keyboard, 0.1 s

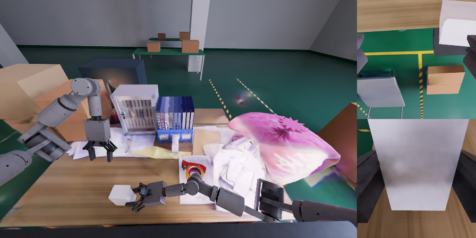R -235 719 223, -88 47 3, 5 4 100, 48. L -365 538 329, -4 91 -42, 100 1 -7, 73. Base. Camera 812, 1 64 77, 100 -2 0

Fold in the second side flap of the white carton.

R> r20 w2 e1 l4 x3
